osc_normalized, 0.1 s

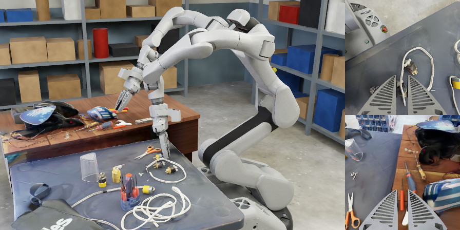R 573 -261 183, 56 14 -82, 23 -97 -1, 24. L 444 136 69, -7 28 -96, 51 84 21, 27. Camera 989 1682 864, -33 -88 -34, -94 35 0

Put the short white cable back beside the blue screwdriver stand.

[0.000, 0.000, 0.000, 0.000, 0.000, 0.000, 0.58, -0.002, 0.001, -0.004, 0.004, 0.002, 0.000, 0.53]
